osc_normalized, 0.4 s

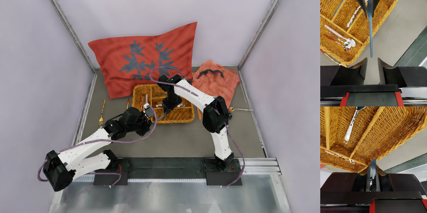R 288 -9 120, 1 2 -100, -75 -66 -2, 14. L 186 106 133, 44 -57 -70, -78 -62 1, 35. Camera -165 -2 963, 50 4 -86, 0 -100 -4

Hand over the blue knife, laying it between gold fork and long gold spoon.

[-0.002, -0.009, 0.004, -0.005, 0.004, -0.002, 1.00, 0.030, -0.027, -0.104, 0.005, -0.006, 0.009, 0.18]
